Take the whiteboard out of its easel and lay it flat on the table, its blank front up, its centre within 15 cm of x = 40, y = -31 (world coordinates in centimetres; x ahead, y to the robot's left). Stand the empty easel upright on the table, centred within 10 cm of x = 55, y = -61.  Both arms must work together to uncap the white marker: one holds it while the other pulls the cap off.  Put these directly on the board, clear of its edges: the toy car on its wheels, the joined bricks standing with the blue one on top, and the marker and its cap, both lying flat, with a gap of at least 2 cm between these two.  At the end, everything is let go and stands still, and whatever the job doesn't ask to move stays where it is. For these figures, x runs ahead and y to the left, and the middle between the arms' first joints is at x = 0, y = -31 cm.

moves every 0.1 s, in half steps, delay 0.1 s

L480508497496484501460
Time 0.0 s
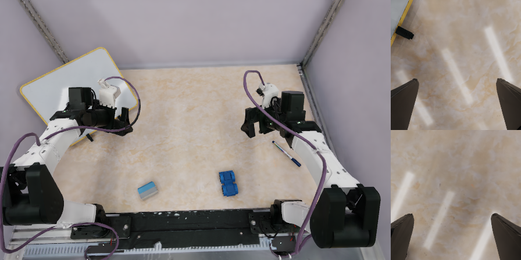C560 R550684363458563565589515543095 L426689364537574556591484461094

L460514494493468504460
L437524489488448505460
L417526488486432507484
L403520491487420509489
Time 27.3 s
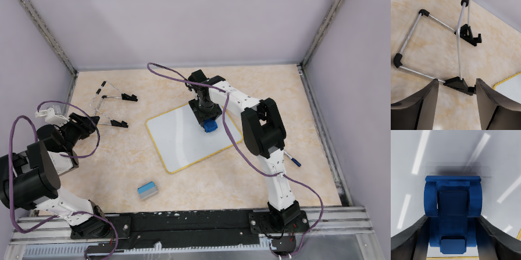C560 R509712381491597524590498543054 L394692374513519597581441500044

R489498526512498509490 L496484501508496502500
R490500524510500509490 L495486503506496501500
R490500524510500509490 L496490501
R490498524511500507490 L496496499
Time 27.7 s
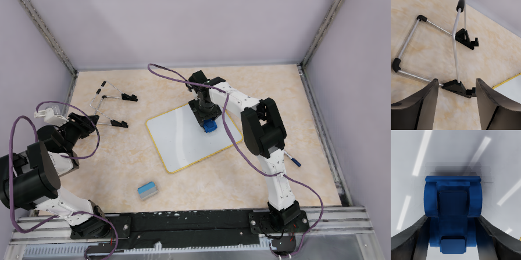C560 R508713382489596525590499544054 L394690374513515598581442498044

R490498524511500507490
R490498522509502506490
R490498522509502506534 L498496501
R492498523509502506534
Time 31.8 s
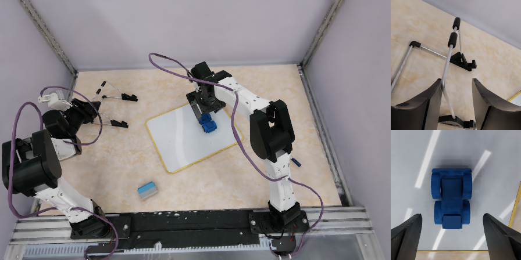C560 R508699384484593533590500544062 L395687389512512599583444497035

R616484438488486491487 L499528514491496496500
R654520427484480488491 L500528502493498496500
R667542424482476487500 L500528498493498496500
R658548426482470489500 L502526499493500496500
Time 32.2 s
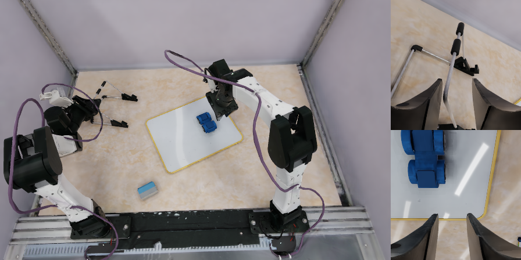C560 R526694374487595529589499545036 L394687392510513599582443499035

R647546431485466494500 L501526496493500496500
R641538436489462495500 L503524497495500497465
R643532438490462498500 L503518497495500497465
R643528438490460498500 L503512497496500499479
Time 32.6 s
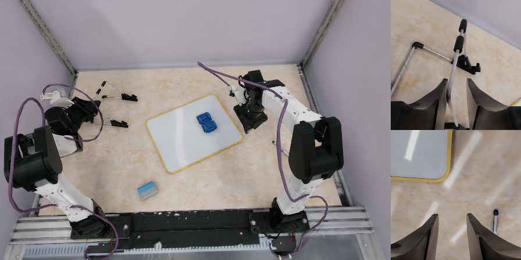C560 R553699363490598519586499551036 L394689392511514598582443500013

R643528436490460498500 L501514496
R627530434488460499500 L501514496
R611530435486462499500 L501512496
R561526453489466502500 L501512496
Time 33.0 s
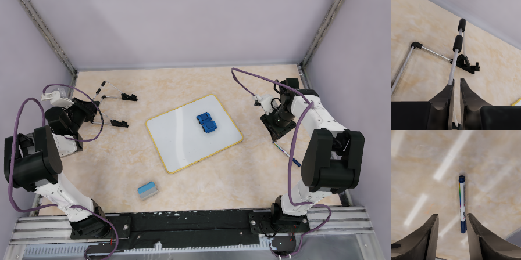C560 R577700355492598516581497558036 L394689392511514598582443499005

R520522470491472504500 L501512496
R490518481492476506500 L504478499502500500496
R483516486492482508500 L508442500506500501496
R481516485492486508500 L515436499504500501496
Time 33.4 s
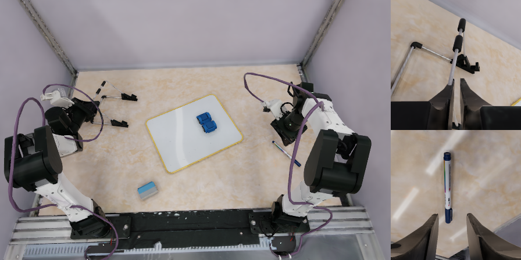C560 R585701352492599514576496565036 L395689392511514598582443500005

R481516485492490508500 L517430498502500500496
R485516486492492506500 L516430502502500500496
R488514489493494504500 L514430503
R491510494495498503500 L511434507508500502497
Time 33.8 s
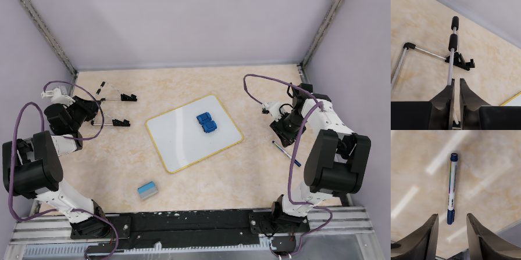C560 R584702351489599512573499568036 L397686391510519598581442503004

R495508497 L506438508510500502497
R499508498 L502440509514500503497
R500506498 L500440508514502503497
R502506500 L501442506516502504497
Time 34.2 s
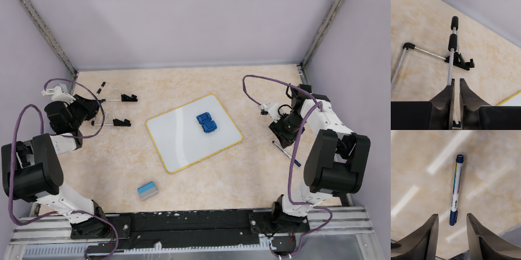C560 R583702350488599511572501569036 L398686391510522597581441505004

R502504500 L502442507516502504497
L500444508516502504497
L500448510516502504497
L500458510514502503497
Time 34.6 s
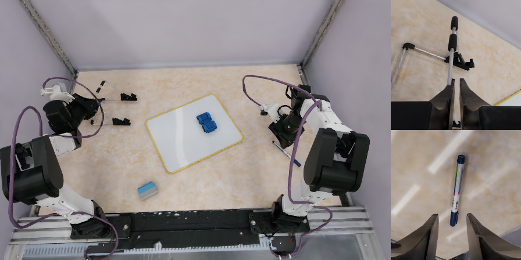C560 R583703350488599510572502569036 L398683391509521597581442505004

L501476504508502502497
L501490502
L502494500
L502494500
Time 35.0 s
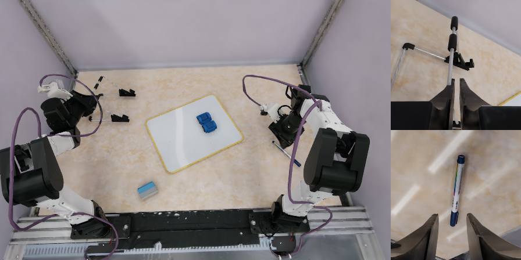C560 R583703350488599510572502569036 L398679392509518598581442503004

L502494500
L502496500
hold
hold
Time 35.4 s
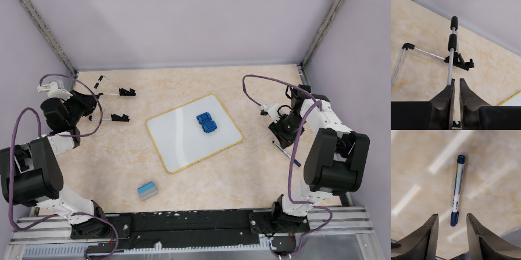C560 R583703350488599510573502569036 L398679392510517598582442502004

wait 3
R503526505500504500500
R504552507500510500500
R506570510500512500500
R504576507500512500500
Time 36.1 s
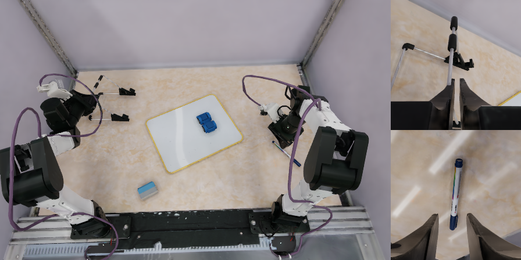C560 R582706350488599510574502567036 L398678392510516598582442501004

R505558512502510499491 L538494503500504500497
R507540514507508498491 L577488505500510500497
R507532514507506498493 L624480508500514500497
R506530510505504497500 L647478507499516498497
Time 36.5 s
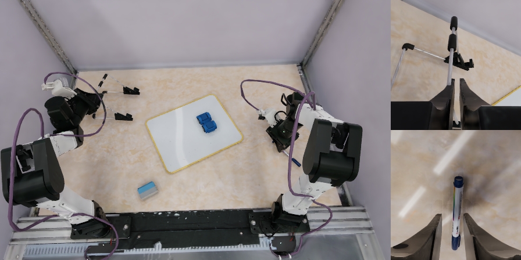C560 R582715351488599510577503564028 L406676393515515598582443496004

R505524503 L648484508497514497497
R504518501 L644492511492510498497
R504510499 L636490515490508500497
R505508497 L635486519492506500497
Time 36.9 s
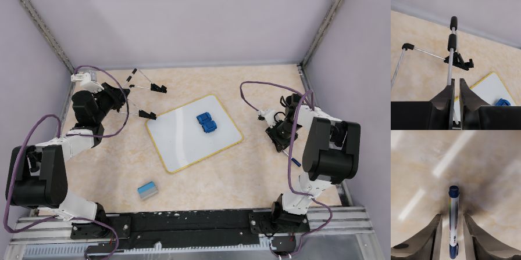C560 R582718352488599512577502563028 L434671393530512595580443481004

R503508495 L635488521492506500497
R503508495 L636500523489506502497
R503508495498500500473 L638518526485508502497
R503508495498500500474 L640532526483508504497
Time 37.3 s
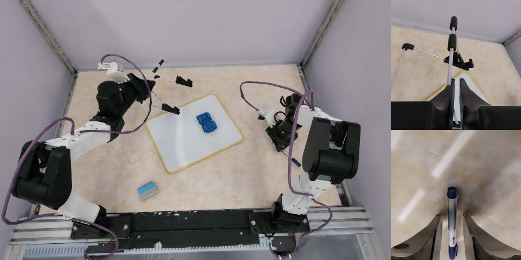C560 R583718353489599513577501563022 L460661395541507591576443470004

R500506492496500501484 L642540525482510506497
R497506487496500501493 L644540525484512506497
R497506487496500501493 L646542526486514507497
R497506487496500501493 L647544524488516507497
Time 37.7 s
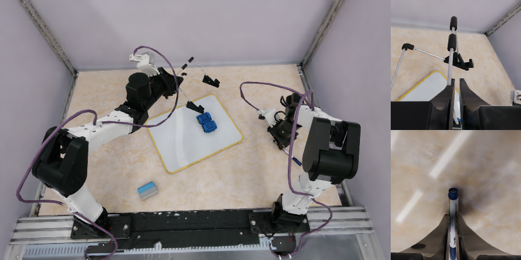C560 R583718353490599514578499563009 L486659397552508585572442462004

R497506487 L649554522488518507497
R497506487 L651562521488520507497
R499478496502500500493 L652574519487524509497
R501452504506500499493 L652584517487526509497
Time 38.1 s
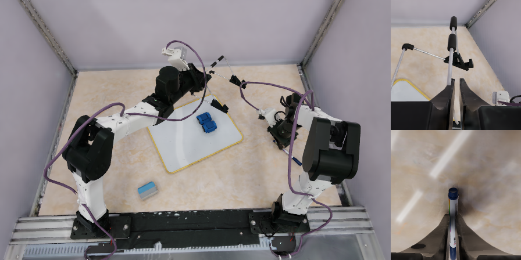C560 R583718353490599514578499563009 L512659399563507578566442452004

R495424503506508499493 L651594514487530509497
R490396506508516500493 L654598511487534509497
R480396516510542500493 L643600506487534509497
R471408524513562499493 L631600501487532511497
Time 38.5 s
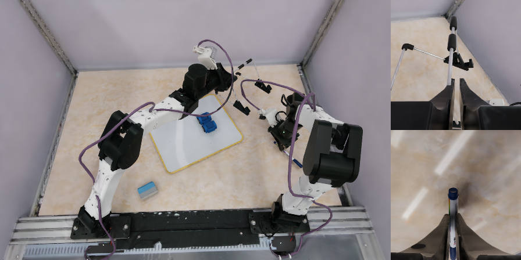C560 R583713351490599511581502559009 L537665402574506567557442442004

R458438519508578500493 L594608496487524511497
R454458511504586501493 L561614496486516513497
R457464514504592501493 L526620496486508513497
R460466519506596499493 L508612502489504512497
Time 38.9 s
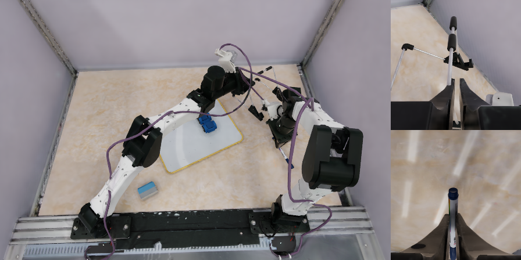C560 R577708351494599512595502530009 L553673402582507557549441436004

R462468522507598498493 L501596504491502510497
R460468521507598498493 L497582505494500509497
R461466523507598496493 L497580503494500507497
R461464525509598496493 L497582503494498507497
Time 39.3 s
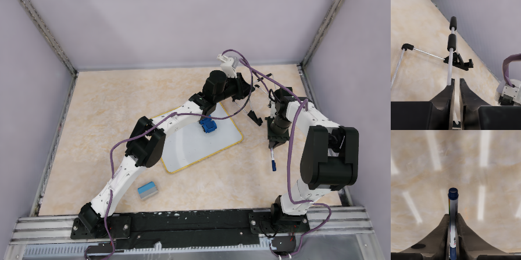C560 R571708350501599511599501487009 L554680401583510555550441436004

R462462530510598494493 L497582503494498507497
R462464530510598494493 L495582505494498509497
R460464529510598494493 L495578505494498509497
R460466527507598496493 L492572506494498509497
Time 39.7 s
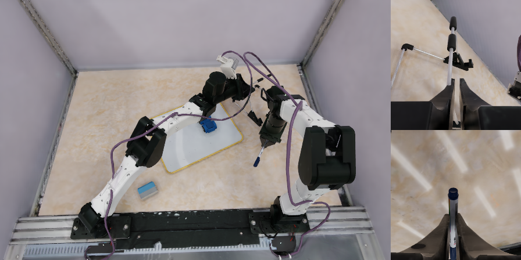C560 R564706350508599509584498445009 L554681401583509555549441436004

R463468524507590496493 L495570505494498509540
R468468523507582496493 L495572505494498509540
R481470520508556494493 L495570503492498508540
R489472518508536494493 L496566501491500510527
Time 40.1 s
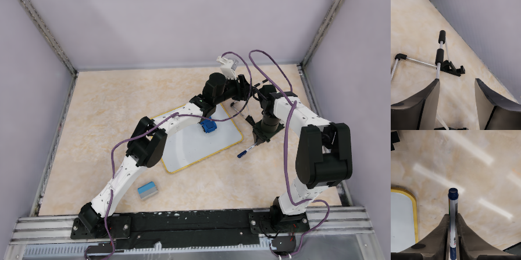C560 R559705352512599505556498417009 L554682402583508555549441435043

R497474520508518494493 L496550501492500508523
R502476519507510496493 L496526499494500507513
R502476519507504496493 L499508498
R502476519507502496493
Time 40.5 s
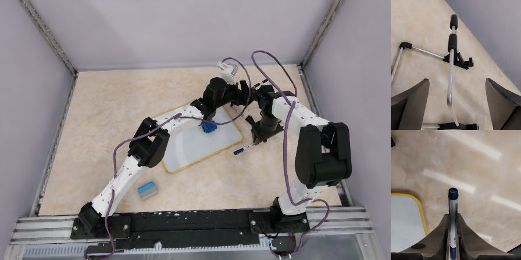C560 R558705352513599504546497411009 L554689401583512555550441437068

R500478516505500495493
R500486510
R500494502 L498494500
L500490500
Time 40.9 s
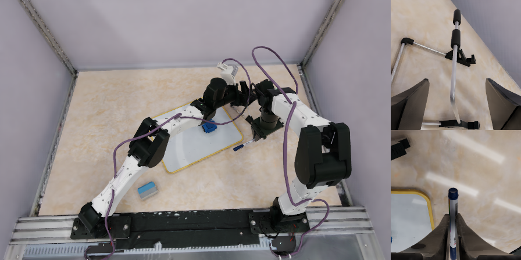C560 R558702355515599507545499411009 L554691401582515555551440438068

L500488500
L500486500
L500486502
L500486502
L500486500
L500486500
L500486500
L489452493508500494500
L479416487511500490500
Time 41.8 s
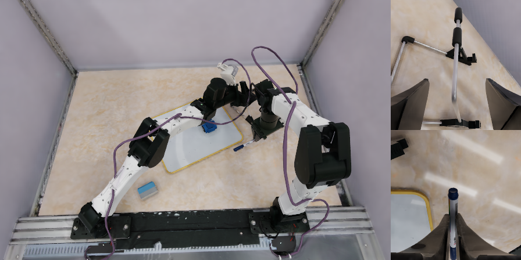C560 R558702354515599506545498411009 L554692401582515555552441438068

L461414474511500488500
L449404471516500485500
L436420466516500485500
L429446464513500489500
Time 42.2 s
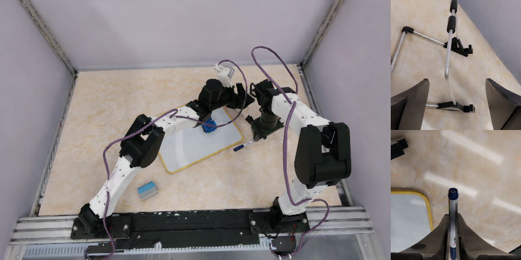C560 R558702354515599506545498411009 L548688395583517554552441439068

L421482446516504504472
L419504429518510519472
L421512402524518535480
L424510389533526543500
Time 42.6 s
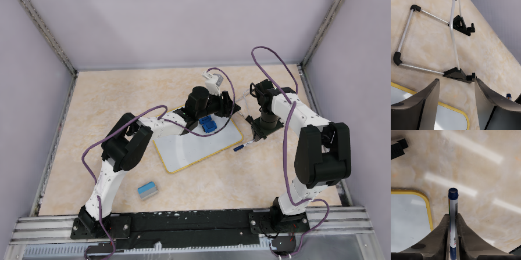C560 R558702354515599506545498411009 L535690384582522552555445437041

L427514379535530550500
L424530372533532558500
L427542363530534563500
L423552360529534567500
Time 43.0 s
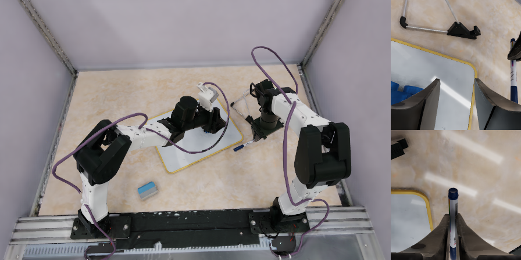C560 R558702354515599506545498411009 L522691367582534546555469423040

R476498504 L424550381526528562500
R453498509 L428546400524522555500
R420496517 L448540442515512541500
R402492523 L463536473508504527500
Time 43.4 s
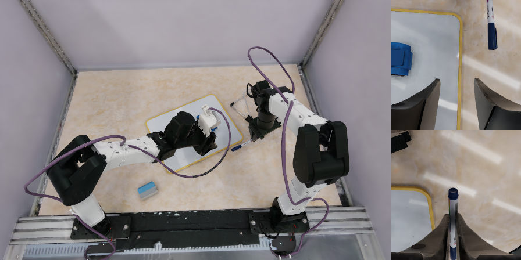C560 R554702355515599506547498412009 L513694347579549537546493412040

R408490521502506500493 L479530495502500517500
R422492516500510500493 L484528498499498512500
R459494506498512500493 L486524497498498510500
R485494501499510498493 L488520497498496508500
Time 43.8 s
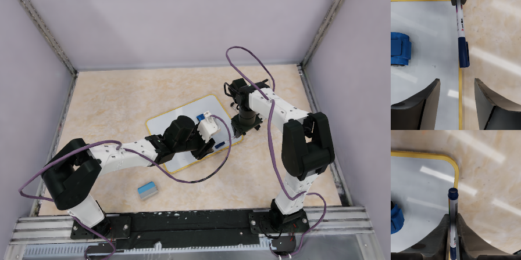C560 R539702359514599508549500413009 L511695345576553537544499410040

R503494497499510498493 L490518498497496505500
R505494495499508498493 L494514499
R505494497499506498493 L498508501
R505494497 L500506500
